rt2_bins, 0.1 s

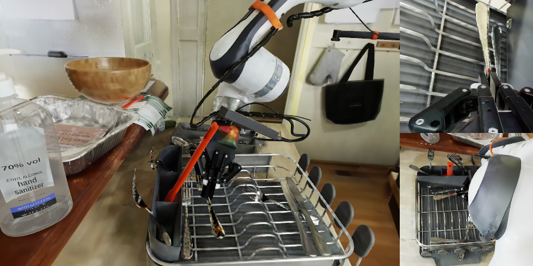R 559 179 100, -1 67 -74, 74 51 45, 10. Camera 405 600 472, 35 -82 -45, -92 -40 3

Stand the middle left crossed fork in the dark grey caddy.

0 129 126 131 124 122 132 255
